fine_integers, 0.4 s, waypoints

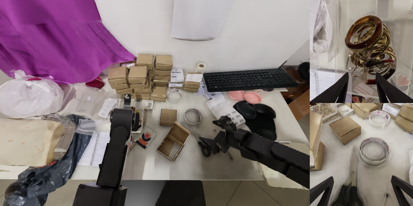R 417 -199 67, 55 56 -61, 71 -70 -1, 98. L 452 149 64, 27 13 -95, -2 -99 -14, 46. Base. Camera 219 22 624, 52 1 -86, 0 -100 -1
41716,-19886,6681,-23538,-9813,-11472,9806,45183,14872,6425,-29718,531,-4122,4646,0,0,0

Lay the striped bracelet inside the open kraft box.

41701,-19895,6661,-23543,-9801,-11446,9950,45337,15024,5595,-29722,465,-4040,2823,0,-7,-1
